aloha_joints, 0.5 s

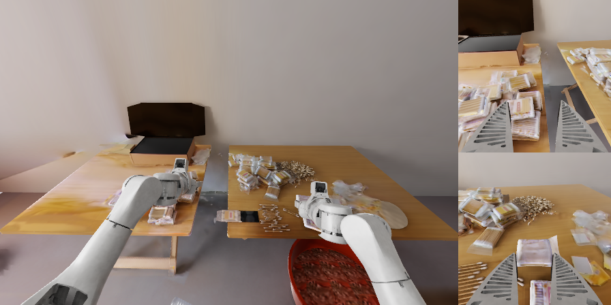R joints -52 -13 -1 -121 39 -61 -40, 610 -293 60, 77 -19 -61, -22 -98 3, 68. L joints 33 22 14 -107 -49 60 37, 701 209 99, 80 2 -60, -2 -100 -5, 95. Base. Camera 42 27 634, 87 1 -50, 0 -100 0
[0.575, 0.385, 0.251, -1.867, -0.854, 1.055, 0.641, 0.79, -0.913, -0.226, -0.024, -2.117, 0.686, -1.071, -0.703, 0.57, 0.000, 0.000, 0.000]

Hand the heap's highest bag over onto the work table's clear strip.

[0.556, 0.313, 0.205, -1.821, -0.878, 1.079, 0.717, 0.80, -0.892, -0.165, 0.004, -2.082, 0.691, -1.084, -0.751, 0.40, 0.000, 0.000, 0.000]
